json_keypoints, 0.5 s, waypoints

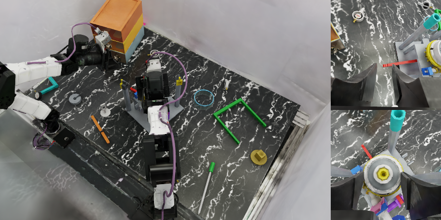R 353 30 165, 60 63 -49, 72 -69 0, 72. L 358 228 174, 84 -38 -39, -29 -92 28, 30. Camera -167 -423 1105, 42 31 -85, 60 -80 1
{"right": {"points": [281.4, -46.0, 224.0, 320.2, 61.2, 164.9, 386.5, -2.1, 164.6]}, "left": {"points": [257.5, 273.6, 220.0, 351.3, 205.3, 180.6, 365.6, 250.7, 167.0]}}

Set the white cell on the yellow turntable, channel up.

{"right": {"points": [281.1, -46.2, 222.8, 314.7, 65.3, 163.0, 390.5, -7.1, 162.5]}, "left": {"points": [257.5, 273.6, 220.1, 351.2, 205.0, 180.7, 365.6, 250.9, 167.0]}}
